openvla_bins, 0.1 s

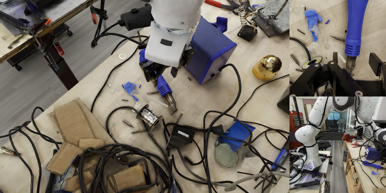R 54 -53 543, -1 45 89, 90 -38 21, 57. Camera 555, 0 -45 -89

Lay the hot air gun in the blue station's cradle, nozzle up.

128 128 128 128 128 128 166
